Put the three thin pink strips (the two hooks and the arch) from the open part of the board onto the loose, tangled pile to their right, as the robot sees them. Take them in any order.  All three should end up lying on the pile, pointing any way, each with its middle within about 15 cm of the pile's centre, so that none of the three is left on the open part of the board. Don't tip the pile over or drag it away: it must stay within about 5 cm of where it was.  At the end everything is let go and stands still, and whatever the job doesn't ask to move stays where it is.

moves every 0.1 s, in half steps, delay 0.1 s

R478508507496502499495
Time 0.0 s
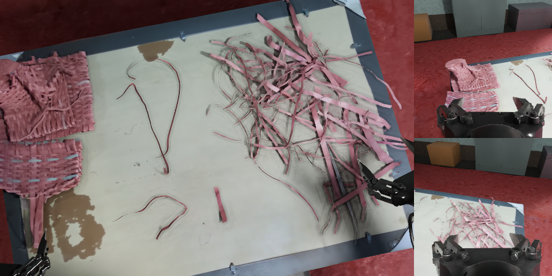C577 R580778312463558572589500546088e617727168 L422778276504557582600498496088e455731131

R456516515492506500495
R418518526485510501487
R398526532480514499489e605522635
R376522539474516498481e674486745
R368548531461522493487e632522819
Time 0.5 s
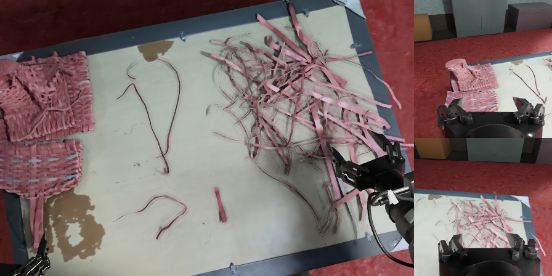C577 R566782319469565569593505536073e622737184 L422778276504557582600498496088e455731131

R356564529447530490481e535590859
R351576525436534483487e437632867
R349584525427534477482e406580913
R336578528422532474488e403462980
R339574531421530468481e381360988
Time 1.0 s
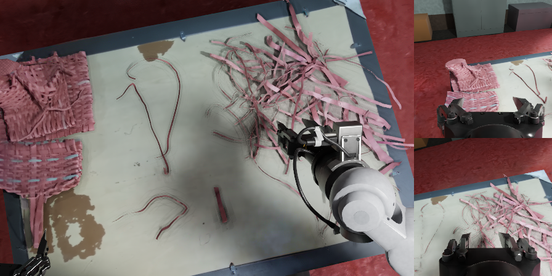C577 R538790328474579556597522514046e626749234 L422778276504557582600498496088e455731131

R364576537419536461487e341326936
R388576552420542453486e304322866
R399566573429546453492e276338788
R403560593446544459495e275380695
R402556599465536474500e297440599
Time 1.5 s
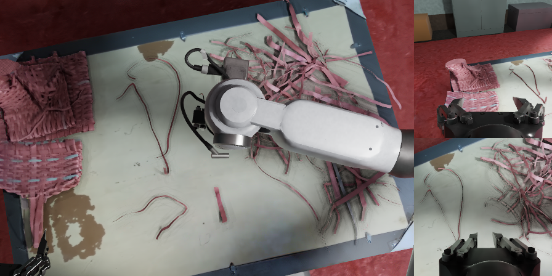C577 R502806330490599511598512486026e597736295 L422778276504557582600498496088e455731131

R430574562482522488500
R457584535493512494500
R480568516497504497500
R488548508
R499524506
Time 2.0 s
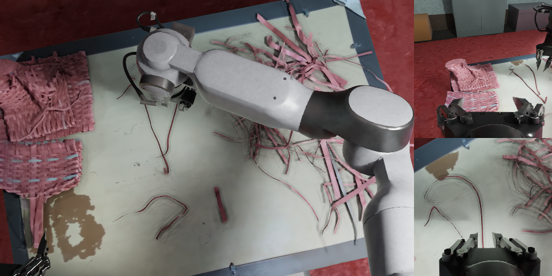C577 R486822342499600499596501473025e567732305 L422778276504557582600498496088e455731131

R498510500
hold
hold
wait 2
R498516500500502500500
R498532500
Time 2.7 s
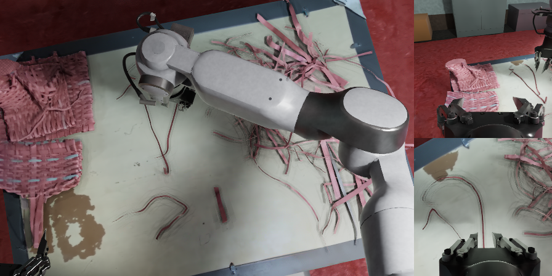C577 R486824342499600499596501472025e565733305 L422778276504557582600498496088e455731131

R498546498500504500500
R498550498
R500540498
R504530499
R502520500
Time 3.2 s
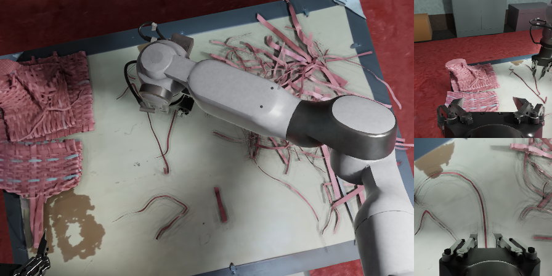C577 R485834342499600500595501470025e563736302 L422778276504557582600498496088e455731131

R502516498
R500508500500500500475
R500508500500500500475
R500506500500500498485
hold
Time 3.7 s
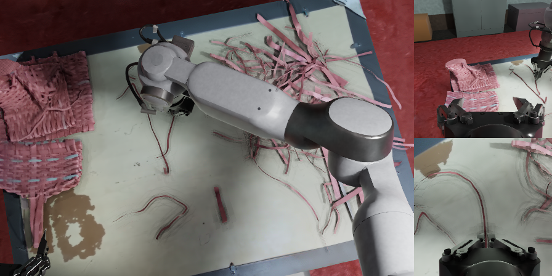C577 R485837342499600500595501470003e562737302 L422778276504557582600498496088e455731131

R502488500
R502474498
R508438502
R512410503
R515416506
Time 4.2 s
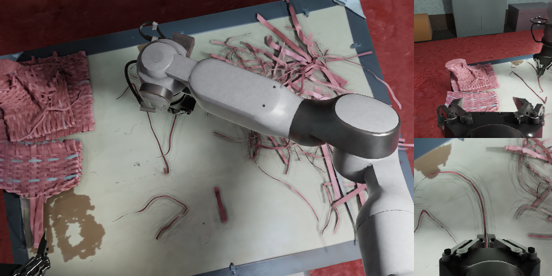C577 R487829341500600499595499470003e564735303 L422778276504557582600498496088e455731131

R516438502
R513470499
R502488500
hold
hold
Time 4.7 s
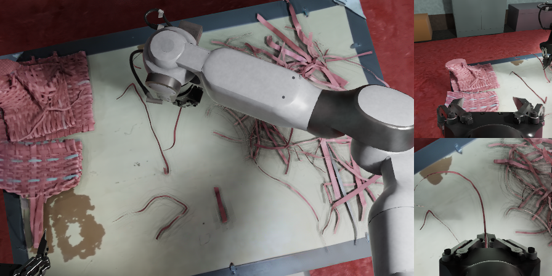C577 R490819342500600500596500471003e571731305 L422778276504557582600498496088e455731131

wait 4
R525498498
R548498495
R582502490
R598500483
R615500481
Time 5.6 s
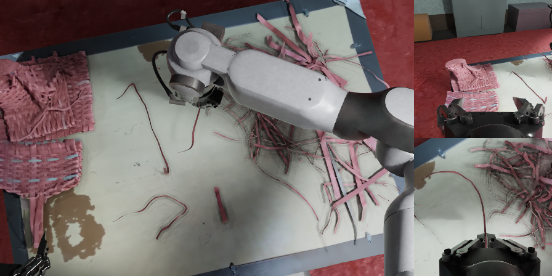C577 R503819341500600500595500470003e583731304 L422778276504557582600498496088e455731131

R618498478
R624498479
R624498479
R624498479
R622500479
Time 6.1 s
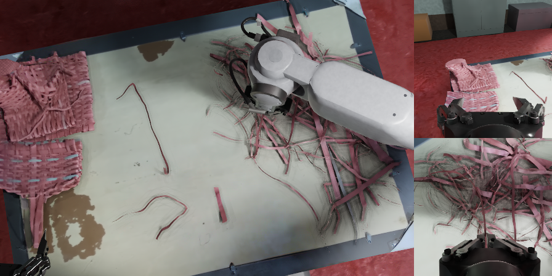C577 R536818337500600500595500470003e611726294 L422778276504557582600498496088e455731131

R624504479
R624510479
R600524484
R575536486
R544538487
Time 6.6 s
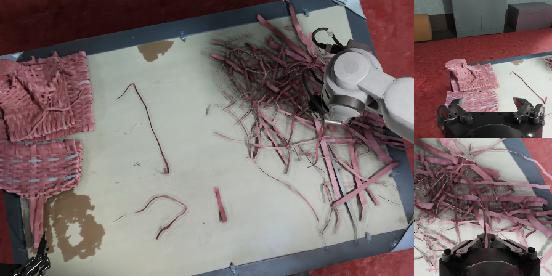C577 R565821333499600501595501470003e631718280 L422778276504557582600498496088e455731131

R528534492
R509522496498500502522
R505512497498500500522
R502504498500500500517
hold
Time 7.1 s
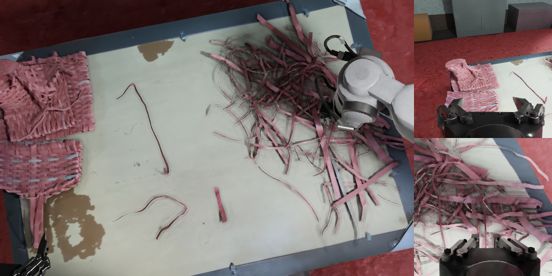C577 R570826332499600500595501470022e633717278 L422778276504557582600498496088e455731131

hold
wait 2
R498478500
R494454499
R465434492500490500500
R437430478500482500500
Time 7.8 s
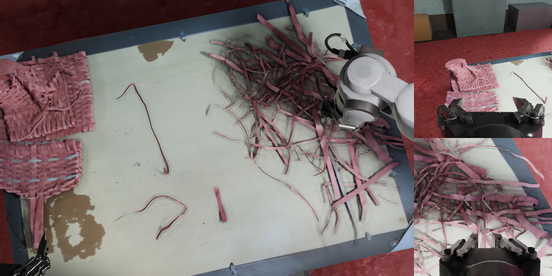C577 R569821331500600499596500471024e633716278 L422778276504557582600498496088e455731131

R403452466502466502500
R389476458502456502500
R390492452500450502500
R401494457500450502500
R410496461500452500500
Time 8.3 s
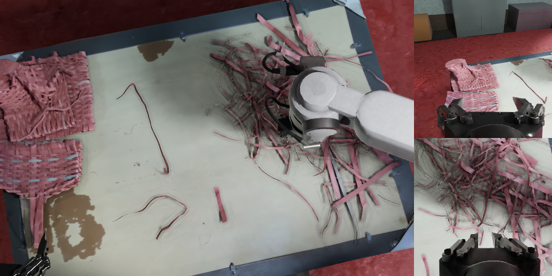C577 R545813322500600499600500505024e625719286 L422778276504557582600498496088e455731131

R412498464500452500500e443496551
R414498464500452502500e440488554
R419498467502452500500
R415498466500452500500
R414498464500452500500
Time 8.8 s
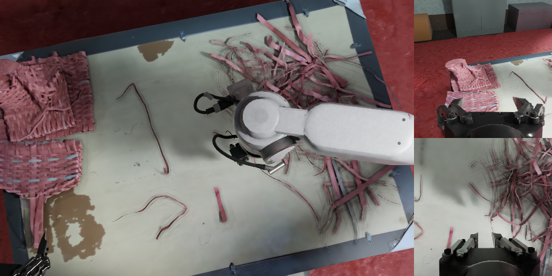C577 R523813312500600499588501547024e609719298 L422778276504557582600498496088e455731131

R411498465502452500500e401428574
R408498463500452498500e377388583
R406504470503454497500
R401516467504458499500
R418534471502472498500
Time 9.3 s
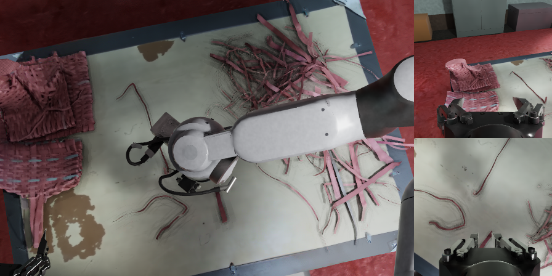C577 R497814301499600498560502580024e581705313 L422778276504557582600498496088e455731131

R435548477500484498500e398490506
R465548490500494498500e430496500
R482538500
R494520507
R498506500
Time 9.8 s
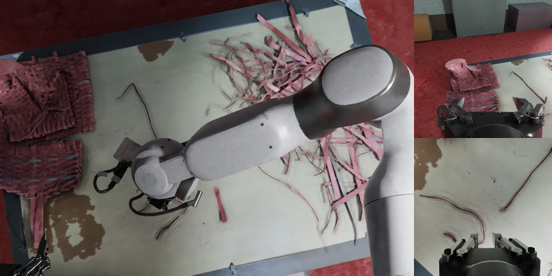C577 R485823296500600499551501586024e561703315 L422778276504557582600498496088e455731131

hold
hold
R498514502
R498530502
R500544498
R498548500e477512495
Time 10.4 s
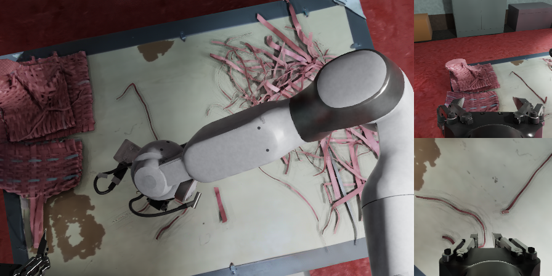C577 R484828296500600499551501586024e560706314 L422778276504557582600498496088e455731131

R500538500e476502497
R501526504
R501518504
R500514500
R500510502500500500476
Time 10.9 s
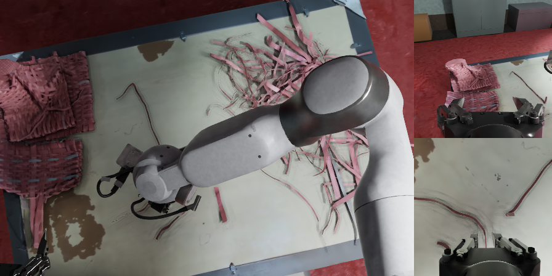C577 R484835296500600499551501586024e556708314 L422778276504557582600498496088e455731131

R498506500500500500476e485490501
R498504498500500500486e487488501
hold
R502486502
R502472502
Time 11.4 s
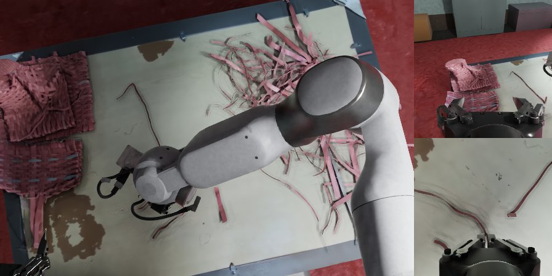C577 R484836296500600499551501586003e555707314 L422778276504557582600498496088e455731131

R505438505
R510410509
R513420513
R518442510
R516472504
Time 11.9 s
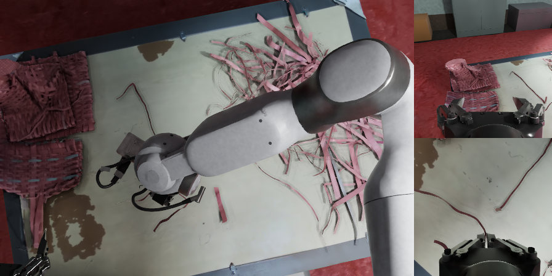C577 R487820298500600499552501586003e560696316 L422778276504557582600498496088e455731131

R503488503e500482500
Re494490501
hold
hold
hold
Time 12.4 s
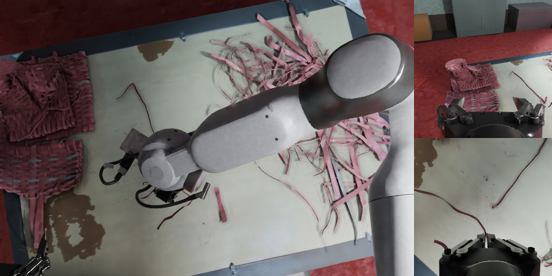C577 R488818299500600499551501586003e563692316 L422778276504557582600498496088e455731131

R521500507500504500498
R542500516500508500498
R572502533500516500498
R590500539500524500498e575470497
R607500545500532498498e584464492
R611498546500534498498
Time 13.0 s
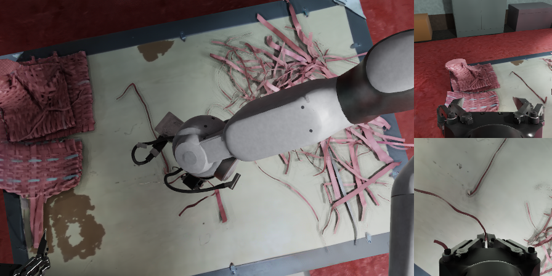C577 R504818306500600499563501577003e576689315 L422778276504557582600498496088e455731131

R614500547500538500498
R613500546500542500498
R614500547500544500498
R612500548500544500498
R614500549500542500498
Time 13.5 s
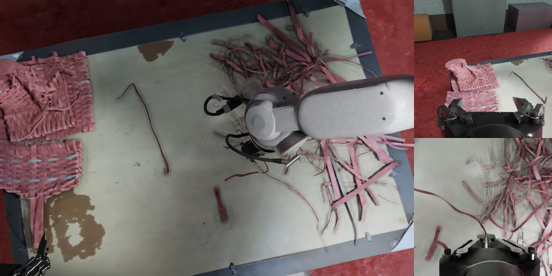C577 R533818318500600499587501549003e601685308 L422778276504557582600498496088e455731131

R613500552500542500498
R615502553500538500498
R615502553502534498498
R616506551500526498498
R614512551500518500498e551512458
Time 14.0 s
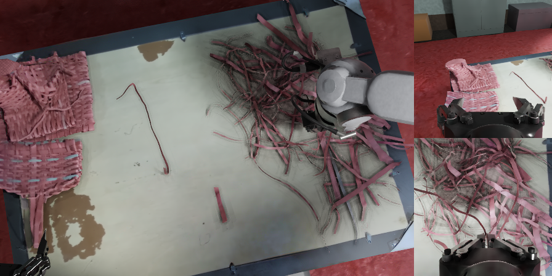C577 R562819330499600499598501518003e620684297 L422778276504557582600498496088e455731131

R594526546502510498498e531516472
R571538532
R542534516
R529530509
R512518503498500500522
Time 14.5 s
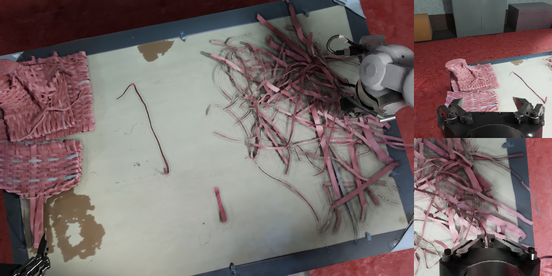C577 R580826338499600500599501512003e626686293 L422778276504557582600498496088e455731131

R506508501498500500522e482484514
R504502501500500500517e485482513
R505498503502500498505
hold
hold
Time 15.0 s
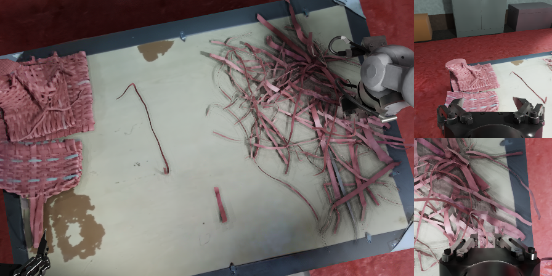C577 R581827338499600499599501512024e624685295 L422778276504557582600498496088e455731131

hold
hold
hold
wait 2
R500476500 L514508518496498499494
R502452500 L527518535490498500494
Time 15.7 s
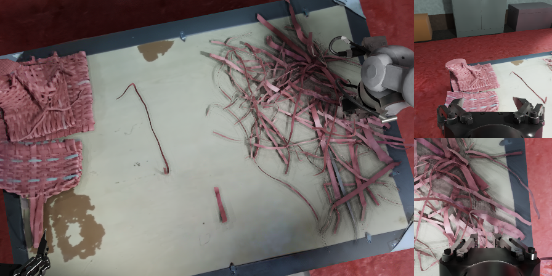C577 R581826338500600499599500512024e625684293 L422779276504558582600498497088e451731132

R510420500 L553522563484498498485e387524544
R519402496 L566528581478496497488e264470582
R530398496e531434454 L587538587466498496480
R536404494e494390472 L590554590453496498485e209470770
R538426494 L589566594438492500479e268506843
